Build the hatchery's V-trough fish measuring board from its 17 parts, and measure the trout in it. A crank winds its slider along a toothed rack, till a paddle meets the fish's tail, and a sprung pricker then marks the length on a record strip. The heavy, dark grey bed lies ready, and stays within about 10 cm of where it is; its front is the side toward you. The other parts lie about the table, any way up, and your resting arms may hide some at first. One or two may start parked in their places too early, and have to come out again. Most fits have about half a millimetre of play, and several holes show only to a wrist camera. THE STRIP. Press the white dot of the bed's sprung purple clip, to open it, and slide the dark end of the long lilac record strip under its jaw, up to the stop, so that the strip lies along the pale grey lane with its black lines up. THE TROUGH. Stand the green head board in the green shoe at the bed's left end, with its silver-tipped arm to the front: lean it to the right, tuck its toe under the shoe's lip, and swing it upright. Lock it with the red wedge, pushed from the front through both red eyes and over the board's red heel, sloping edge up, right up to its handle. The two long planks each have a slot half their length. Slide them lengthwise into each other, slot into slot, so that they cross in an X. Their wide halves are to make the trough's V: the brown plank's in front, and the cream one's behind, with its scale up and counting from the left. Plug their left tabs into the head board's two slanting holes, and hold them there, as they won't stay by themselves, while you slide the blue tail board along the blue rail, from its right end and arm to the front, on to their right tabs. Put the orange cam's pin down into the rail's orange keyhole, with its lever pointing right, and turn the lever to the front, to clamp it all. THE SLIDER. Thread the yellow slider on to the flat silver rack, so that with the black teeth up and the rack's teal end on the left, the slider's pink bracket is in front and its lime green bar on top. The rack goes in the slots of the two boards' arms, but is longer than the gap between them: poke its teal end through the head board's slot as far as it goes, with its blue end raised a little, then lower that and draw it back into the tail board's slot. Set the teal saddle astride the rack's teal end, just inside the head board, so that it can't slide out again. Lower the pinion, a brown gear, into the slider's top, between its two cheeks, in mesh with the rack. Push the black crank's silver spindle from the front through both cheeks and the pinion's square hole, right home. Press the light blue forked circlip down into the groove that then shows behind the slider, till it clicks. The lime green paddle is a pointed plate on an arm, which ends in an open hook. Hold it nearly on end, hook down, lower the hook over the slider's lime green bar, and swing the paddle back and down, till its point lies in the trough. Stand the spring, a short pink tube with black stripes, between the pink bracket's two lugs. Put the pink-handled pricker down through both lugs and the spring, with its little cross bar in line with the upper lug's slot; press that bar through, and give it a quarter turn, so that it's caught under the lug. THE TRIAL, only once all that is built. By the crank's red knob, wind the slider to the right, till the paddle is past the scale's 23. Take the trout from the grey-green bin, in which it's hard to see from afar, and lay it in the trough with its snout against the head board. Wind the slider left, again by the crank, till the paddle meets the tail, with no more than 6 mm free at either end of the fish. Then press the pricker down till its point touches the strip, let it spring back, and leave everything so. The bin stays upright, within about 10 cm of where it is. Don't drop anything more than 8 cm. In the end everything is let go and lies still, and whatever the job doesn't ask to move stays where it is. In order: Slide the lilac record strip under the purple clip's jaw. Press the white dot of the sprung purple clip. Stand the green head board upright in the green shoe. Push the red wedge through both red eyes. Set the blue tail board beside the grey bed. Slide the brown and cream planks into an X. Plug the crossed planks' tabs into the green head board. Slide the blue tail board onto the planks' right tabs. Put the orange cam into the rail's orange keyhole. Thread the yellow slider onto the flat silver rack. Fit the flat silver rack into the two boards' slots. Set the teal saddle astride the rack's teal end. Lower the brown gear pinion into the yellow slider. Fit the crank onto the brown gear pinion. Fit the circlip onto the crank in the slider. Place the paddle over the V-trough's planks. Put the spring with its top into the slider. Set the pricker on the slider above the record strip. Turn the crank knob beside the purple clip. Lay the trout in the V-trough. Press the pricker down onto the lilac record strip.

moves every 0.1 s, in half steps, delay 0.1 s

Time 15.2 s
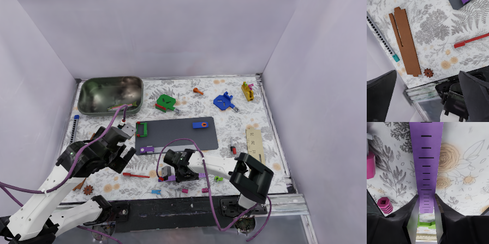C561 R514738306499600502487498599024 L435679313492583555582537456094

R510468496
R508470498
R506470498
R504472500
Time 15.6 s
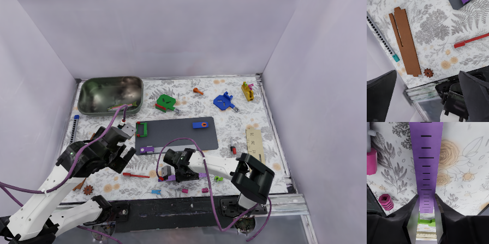C561 R514737306500600502487498599024 L435679313492583555582537456094

R504480498
R504490498
R504500498
R502504498
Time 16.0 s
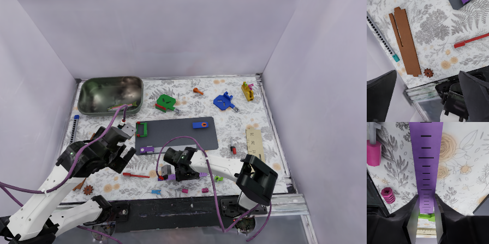C561 R514733305499600502487498599024 L435679313492583555582537456094

hold
R498504502
R498504502
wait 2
R497486520500494498490 L510508504498488492460
R494470538500488494490 L520516507495474482460
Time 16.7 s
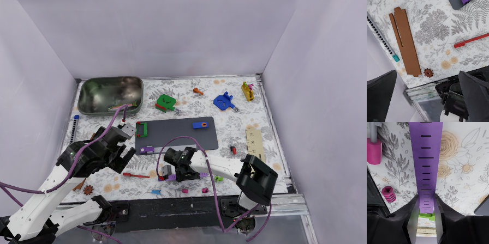C561 R515733305500600502487498599024 L435679313492583555582537457089

R485466565500486494490 L526524511493466478460
R484474581500484494490 L529528513493462474460
R493490576498484492490 L528526511495466476460
R496500578498482490490 L528526511495464476464
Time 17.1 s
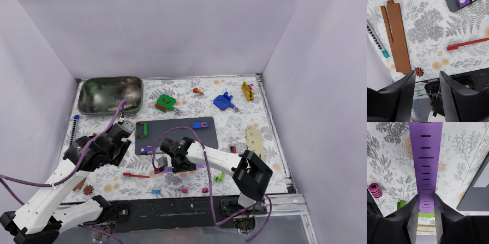C561 R510728315498600503484497599024 L437683315490585551590530468027

R498502580498482490490 L527526513493464476483
R496504578500482492490 L525524513493466478494
R502508582500484492490 L525526513493464478500
R506512584500482492490 L526526511493464478500
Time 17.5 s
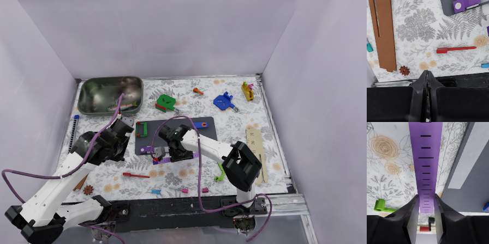C561 R507728327499600502479497598024 L439687317489588547596521482000

R506514582500484492490 L526526511493466480500
R508524584502486492490 L525528513493464480500
R510528585502486494490 L525528513493462478500
R509528572502488494490 L523524513493466480500
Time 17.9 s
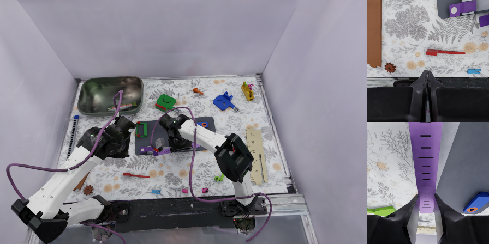C561 R507730340500600503475497597024 L442690319489590542599514497000

R513538559500490494490 L523528515493460480500
R514550543500492494490 L527532517491456478500
R511540525500494494490 L527536519491452478500
R507528518502494496490 L527538521489448475500
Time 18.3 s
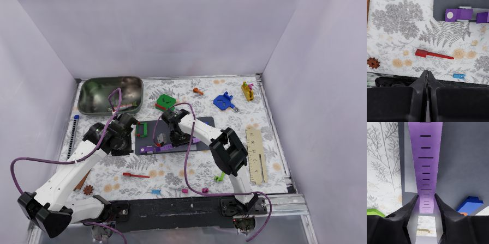C561 R508735347502600502473499596024 L444695322489593536599506516000

R503514514 L527538521489448475500
R503510512 L527538521489446477500
R504510510 L525540521489446477500
R504508510 L525540521489446479500
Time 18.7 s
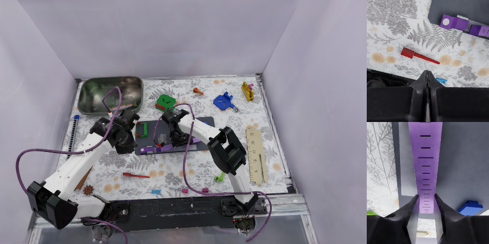C561 R508736348503600502472499596024 L447701326489595528592499539000

R506508508 L521540523489444479500
R506510504 L521540523489444479500
R506508502 L519540523489444479500
R504508498 L517542521489444481500
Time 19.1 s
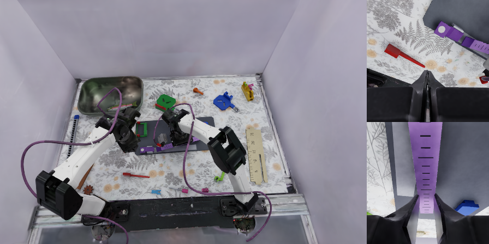C561 R508737350502600504471497596024 L448707330490597521579495562000

R504506496 L517542523487444481500
R504504494 L515542523487444483500
R504502494 L513544523487444483500
R502502496 L511546521487444485500
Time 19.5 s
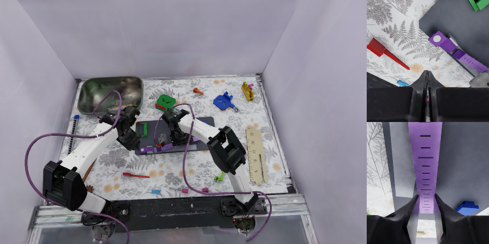C561 R509737350503600504471497596024 L449714334493599513559494580000

L509548518487444485500
L509546518487446485500
L509534512491458488500
L506530508490468492500
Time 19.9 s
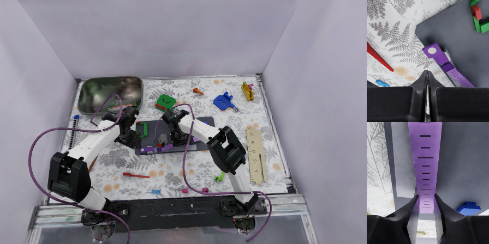C561 R509738350503600503471498596024 L449721338495600506537496593000

L506524502492478494500
L502526498490482496500
L500526494490484496500
L500522492490486498500
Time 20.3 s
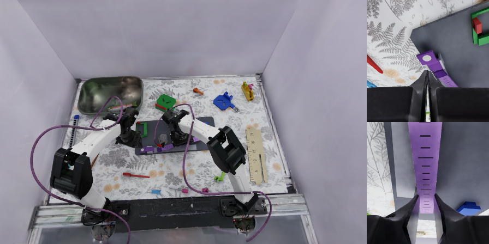C561 R509738350503600503471498596024 L449725340497600505527496596000

L500522492492488498500
L500520492492488498500
L500520492492490498500
L500512492492492498500
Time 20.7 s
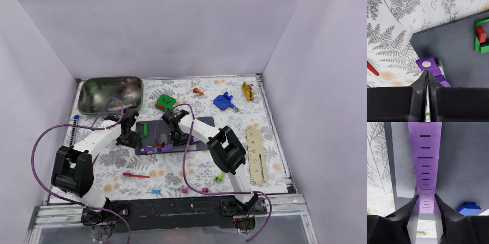C561 R509738350503600503471498596024 L449728340497600503522497598000

L500508492492494498500
L500504490492496498500
L501502488492498498500
L503502488494498498500
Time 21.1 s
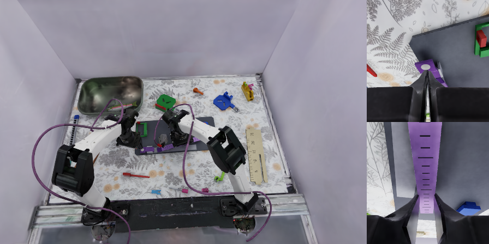C561 R509738350503600503471498596024 L449729340497600503520498598000

L503502488494498498500
L501502488494498500500
L500502490
L498502490
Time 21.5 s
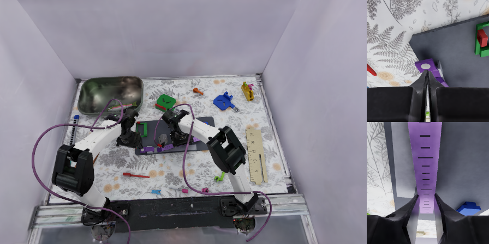C561 R509738350503600503471498596024 L449729340498600502519498598000

L498502492
L498500494
hold
hold
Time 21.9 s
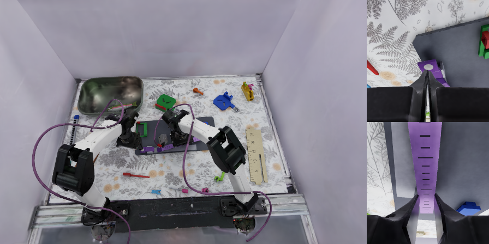C561 R509738350503600503471498596024 L449730339498600500519500598000

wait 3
R494502496498500502490 L502506504502502500500
R486504493 L502512508504502498500
R486504493 L502512508
R486506491 L502516508
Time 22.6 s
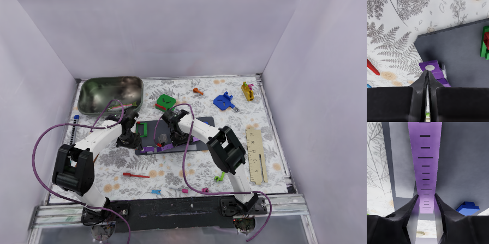C561 R509738350503600504471497596024 L449730338498600499519501598000

R486506491 L501516512
R484506489 L501518512
R484506489 L502520510502502498500
R488504489 L502520508
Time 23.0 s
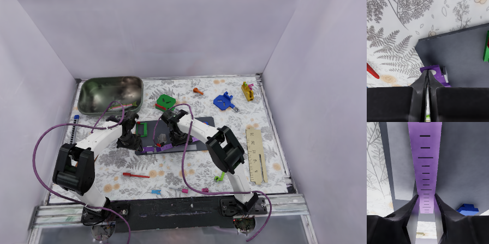C561 R508738350503600504471498596024 L449732338498600499519501598000

R492504492 L500518508
R492504492 L500518506
R494504492 L502516506
R494504492 L502514508
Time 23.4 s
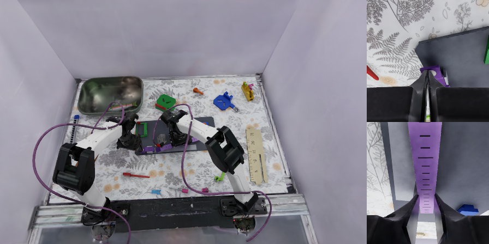C561 R507738350503600504471498596024 L448733338498600499518501598000

R494504492 L502512506
R496504494 L502512506
R498502494 L502512506
R500502496 L502508506
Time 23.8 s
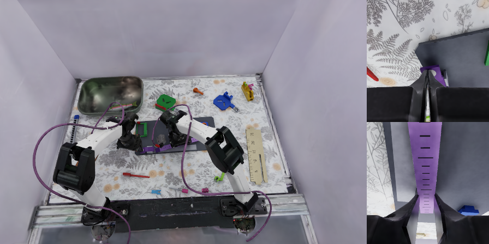C561 R507738349503600503471498596024 L448734338498600499518502598000

L502504506
L502500504
L504500504
L502498504
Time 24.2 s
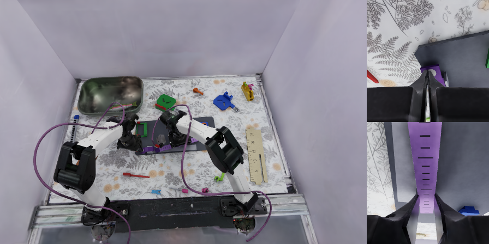C561 R506738349503600503471498596024 L448735338498600498519502598000

L502498504
L502498504
L502498504
L502498504
L502498504
L502498504
R498502496 L502498504
R494502494498502500490 L502498504
R484502493 L502498504
R478502495 L502498504
R474500499 L502498504
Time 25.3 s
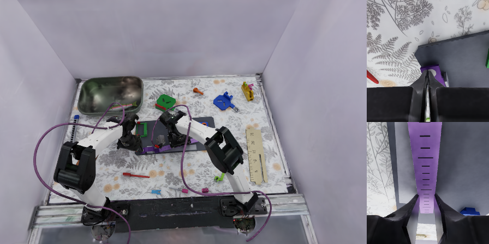C561 R506739348502600502471498596024 L448735338498600499519502598000

R474498503 L502498504
R482494505 L502498504
R486494507500500500490 L502498504
R487494513 L502498504
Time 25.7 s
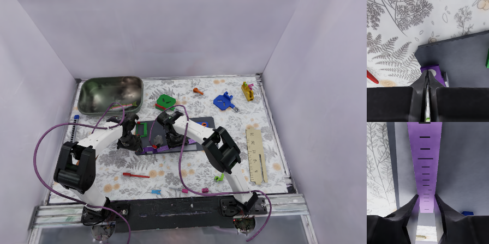C561 R503739348503600501472500596024 L448735338498600499519502598000

R489496520 L500498504
R487496521504504502490 L500498504
R485496523504506504490 L502498504
R479496517506508506490 L502498504
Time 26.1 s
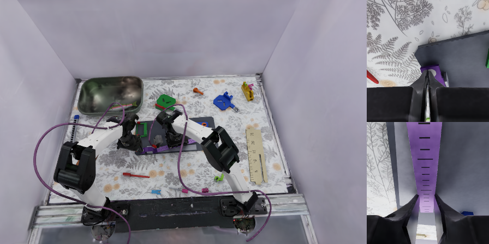C561 R503739348505600500472502596024 L448735338498600499519502598000

R473496511508512506490 L502498504
R474496501508516508490 L500498504
R476498495508522508490
R476498489508524508490
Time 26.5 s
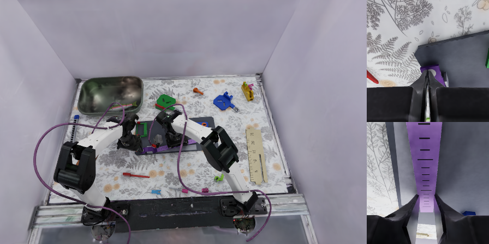C561 R504739347506600499475503597024 L448735338498600499519502598000

R477498485510526510490
R474496491509522512490
R472496491509520512490
R470496491507516514490
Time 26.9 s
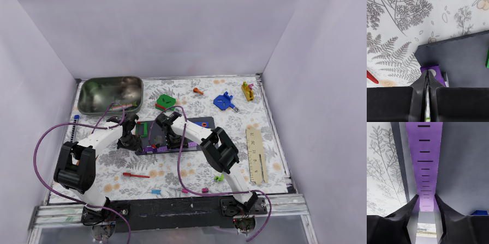C561 R504740345508600499483502598024 L448735338498600499519502598000

R470496491507514514490
R470498491507512514490
R472498489505508514490
R472498493505506516490
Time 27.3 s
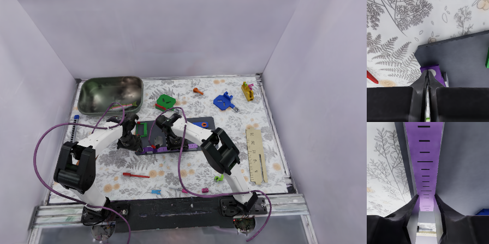C561 R504740343508600500487501599024 L448735338498600499519502598000

R470498495505504514490
R470498495503504514490
R470498495501504514490
R472498495501504514490
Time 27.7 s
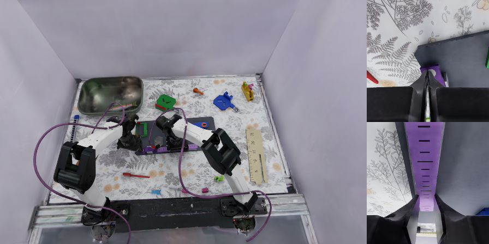C561 R505740343507600501488500599024 L448735338498600499519502598000

R470498495501504514490
R472498497501502514490
R472498499501502512490
R472498499501500512490
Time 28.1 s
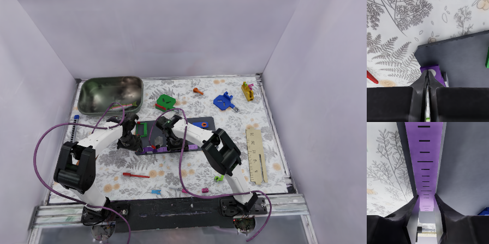C561 R505740342507600501490499599024 L448735338498600499519502598000

R472498501501500512490
R472498501501500512490
R472498503501498512490
R472498503501498512490
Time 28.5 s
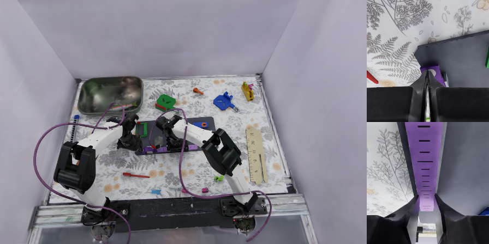C561 R505740342507600501490499600024 L448735338498600499519502598000

R480496505501498512490
R490496510504500510490
R498496510504500510490
R506494510502500508490
R516494511502498506490
R526492509
